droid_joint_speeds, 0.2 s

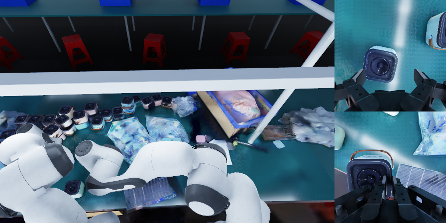R joints 47 26 22 -98 -14 122 1, 278 305 212, 4 -1 -100, 48 -88 3, 9. L joints 21 12 18 -129 -6 141 81, 415 642 140, 0 0 -100, -99 -14 0, 85. Camera -61 11 1114, 65 -4 -76, -5 -100 1

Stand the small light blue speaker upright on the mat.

[-0.08, -0.24, 0.01, -0.21, 0.11, 0.01, -0.10, 1.00, 0.00, 0.00, 0.00, 0.00, 0.00, 0.00, 0.00, 0.00]
